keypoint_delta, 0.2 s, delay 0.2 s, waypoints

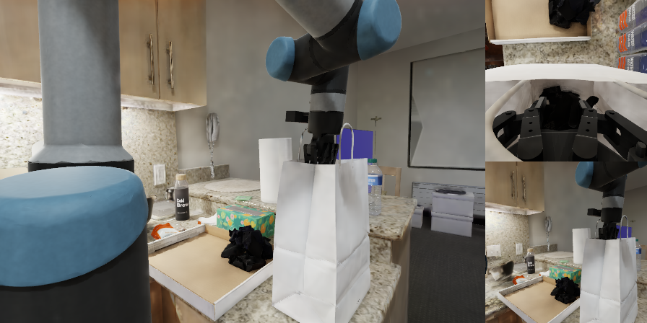R 180 90 552, -7 99 7, 69 0 72, 36. Camera 386, 0 8 100, 100 2 0

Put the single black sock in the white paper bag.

R501512502522499525472500473
